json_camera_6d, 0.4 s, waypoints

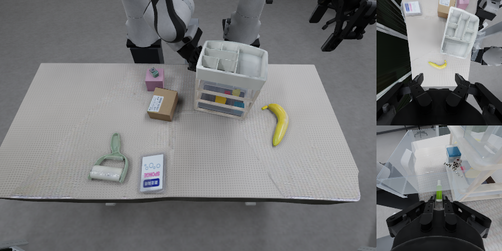R 77 -256 836, 67 50 56, -33 87 -37, 17. L 284 -198 397, 0 46 89, 2 -89 46, 85. Camera 659, 0 -45 -89
{"right": {"position": [0.077, -0.256, 0.836], "rotation": [0.667, -0.064, -0.742, -0.333, 0.866, -0.374], "gripper": 0.017}, "left": {"position": [0.284, -0.198, 0.397], "rotation": [-1.000, -0.022, 0.006, 0.022, -0.889, 0.456], "gripper": 0.085}}

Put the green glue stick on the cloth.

{"right": {"position": [0.082, -0.252, 0.835], "rotation": [0.645, -0.055, -0.762, -0.345, 0.869, -0.355], "gripper": 0.000}, "left": {"position": [0.284, -0.198, 0.397], "rotation": [-1.000, -0.022, 0.008, 0.024, -0.888, 0.459], "gripper": 0.085}}
